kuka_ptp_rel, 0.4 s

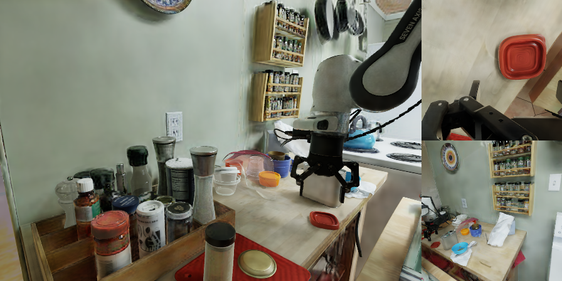R joints 21 -13 21 -168 30 156 -102, 254 217 66, -6 12 -99, -90 -43 0, 87. Camera 56 772 321, 73 -65 -20, -67 -75 1

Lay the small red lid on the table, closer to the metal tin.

PTP_REL {A1 -0.62, A2 -11.57, A3 -1.59, A4 2.91, A5 -3.32, A6 -14.31, A7 2.68}
GRIP(87.6)
